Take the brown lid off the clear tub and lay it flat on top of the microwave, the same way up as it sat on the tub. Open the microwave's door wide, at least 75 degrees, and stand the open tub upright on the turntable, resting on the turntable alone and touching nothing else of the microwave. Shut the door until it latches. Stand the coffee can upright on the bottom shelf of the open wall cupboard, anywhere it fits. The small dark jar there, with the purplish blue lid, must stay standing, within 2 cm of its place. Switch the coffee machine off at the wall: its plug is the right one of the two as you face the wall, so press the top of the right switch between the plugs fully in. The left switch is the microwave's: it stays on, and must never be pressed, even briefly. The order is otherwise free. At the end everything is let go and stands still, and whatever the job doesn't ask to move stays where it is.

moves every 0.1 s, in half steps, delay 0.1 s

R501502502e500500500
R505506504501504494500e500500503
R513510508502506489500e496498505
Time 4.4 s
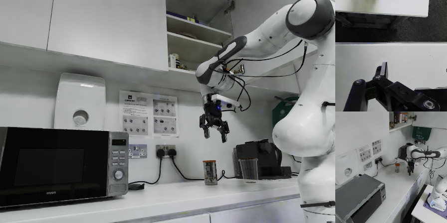C485 R552482456496596473413483454087e613408371

R521518512504512482500e496498508
R530524518507516475500e494496512
R538530522509520468500e492496516
R543534528513522463500e489494518
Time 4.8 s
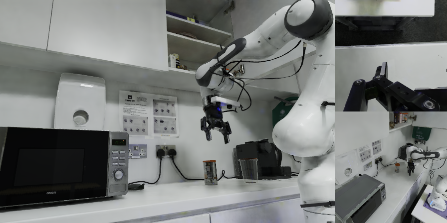C485 R555484458502596474410490458087e612408372

R546538533516526458500e487494522
R548540539518528454500e485492526
R552538544523530451500e481492529
R555536549528532450500e481492531
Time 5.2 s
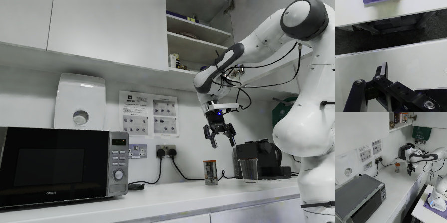C485 R563490462519596479405512471087e611407375

R557534555534532448500e479492533
R555530559539530449500e479494533
R553524563545530450500e478494534
R548520566551528451500e476494535
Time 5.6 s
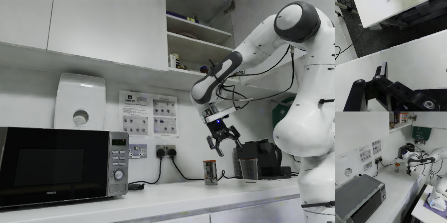C485 R571494469538591487408537487087e608406379

R545514571555524453500e474496536
R537512574558520455500e473496537
R530508578564516458500e471496538
R519504580567512463500e471498538
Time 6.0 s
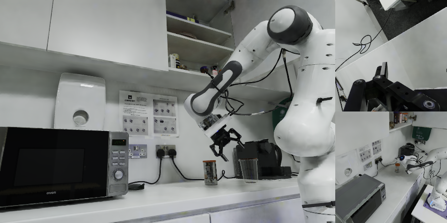C485 R580497481562578506422561515087e604405385

R509502583568508468500e468498538
R499500583570504474500e468500538
R486498582571498478500e468500538
R475498581571492485500e470502537
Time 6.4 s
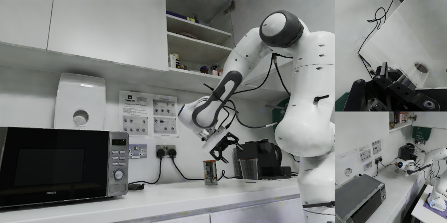C485 R583497491574562524433564538087e601405390

R464500576569486489500e470502534
R453502572566482496500e469504532
R445504567563478501500e471504531
R439506562560476503500e471506531
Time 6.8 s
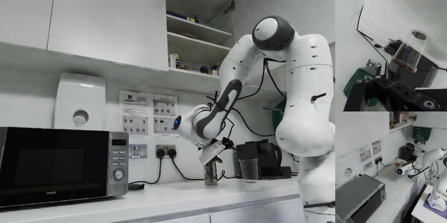C485 R578496505576541550435550557087e596405396

R431508555555474507500e472506530
R427512549550472511500e473506527
R424514541545470514500e475506526
R424516536539468516500e477506522
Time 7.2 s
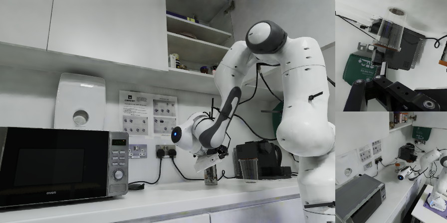C485 R568497513567526570426530560087e591406400

R425518530535468517500e480506520
R429518522530470518500e481506519
R433520517526472518500e482506516
R437518512520474517500e485506513
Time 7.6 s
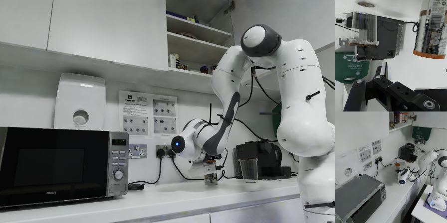C485 R557499518553517583415513552087e588407403

R444518509516476515500e488504511
R455514506514480512500e490504510
R465512503509484508500e492502506
R474510502505488506500e495502504
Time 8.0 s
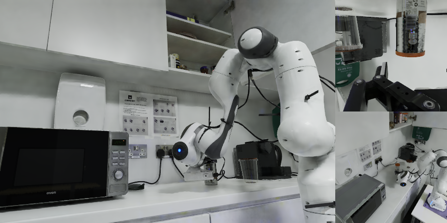C485 R550501519544513589410504544087e586408405

R483506500502492503500e498500501
R490502500501494502500
R493500500
R493500500
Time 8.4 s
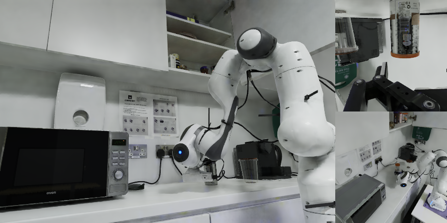C485 R548502519541512591409501541087e585408406

R494500499
R497502500
hold
hold
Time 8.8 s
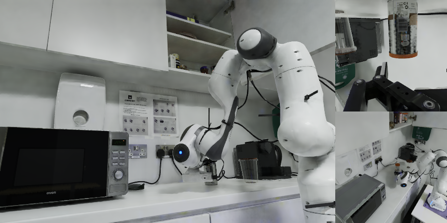C485 R547502519539512591408500540087e585408406

hold
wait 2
R515502527
R529508553
R542512574
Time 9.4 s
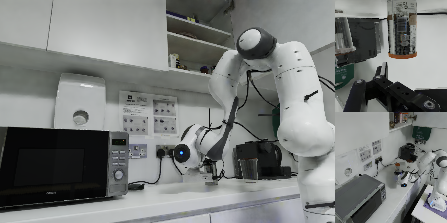C485 R547503520538512592408500539087e585408407

R549518591
R545522598
R537522594
R529522590
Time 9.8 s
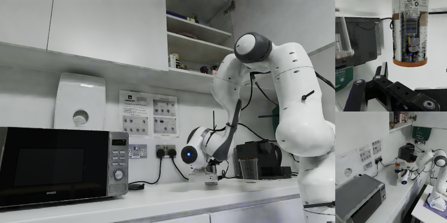C485 R554503529538512592408501538087e586409410

R523518582
R512514563
R510512557
R509510553
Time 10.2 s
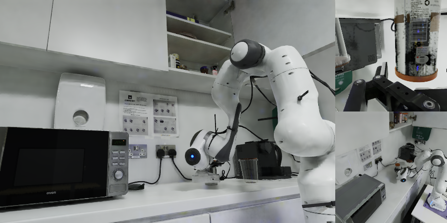C485 R560505540538512592408501539087e585411416

R509508553
R508508544
R507508540
R504508536
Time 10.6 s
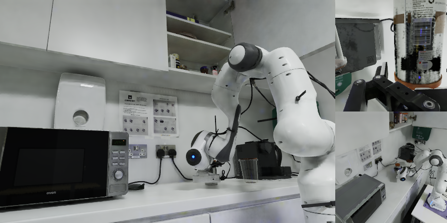C485 R561506544538512592408501539087e585411418

R504506536
R507506537
R507506537
R507508537
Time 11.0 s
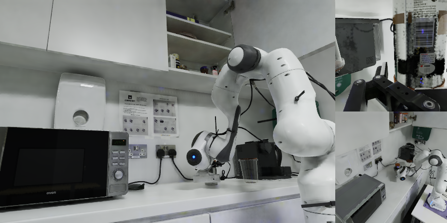C485 R562506547538512592408501539087e584412420

R504508532
R502508526
R501506522
R500506520
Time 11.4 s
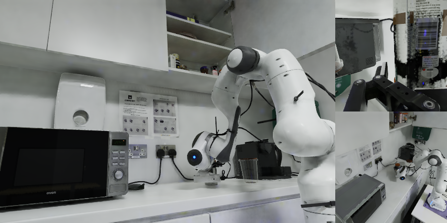C485 R563506549539512591408501539087e584413421

R500506520
R500506520
R500506517
R499504513
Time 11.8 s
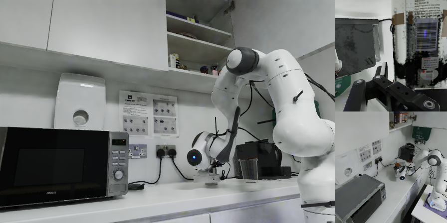C485 R563506550539512591408500539087e584413422

R499502506
hold
hold
R499498496
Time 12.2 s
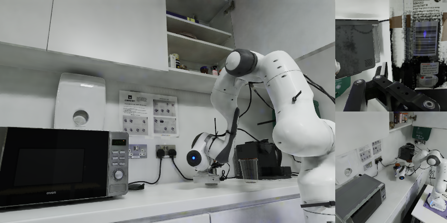C485 R563507552539512591408500539087e583414423

R499498496
R499498496
R499498496
R499498496
R499498496
R500498497
hold
R500498497
R500498497
R502498496500500500460
R503498498500500500460
R503498498500500500460
R503498498500500500460
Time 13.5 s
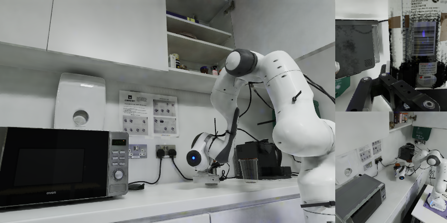C485 R562507551539512591408500539076e583414423

R503498498500500500460
R503498498500500500460
R503498498500500500460
hold
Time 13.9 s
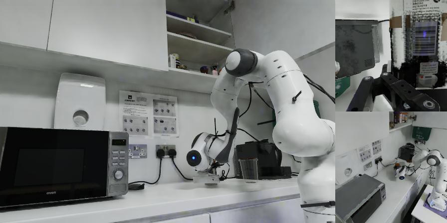C485 R562507551539512591408500539073e583414423

hold
hold
hold
R494476492
R490454483
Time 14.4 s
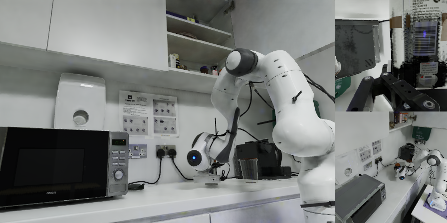C485 R563507551539513591408500539073e584413422

R487432472
R487422465
R492440469
R496466478
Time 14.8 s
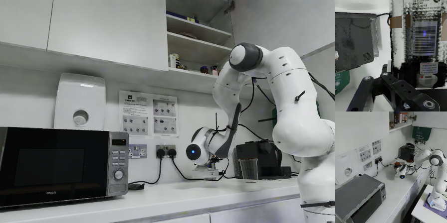C485 R561500549538512592408499538073e586411418

R499488486
R501502492
R498506494
R498504497
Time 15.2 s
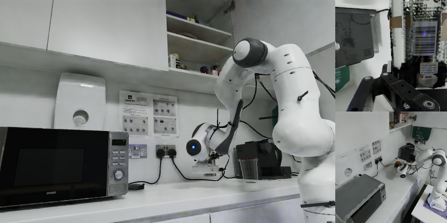C485 R561495547537512592407499538073e588409414

R496500498
R494498499
R497498502
R498496504
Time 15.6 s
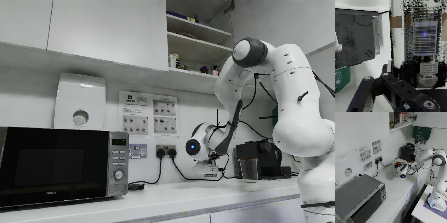C485 R561496546538513591408500539073e588409414

R501496504
R501494504
R501496504
R502498503
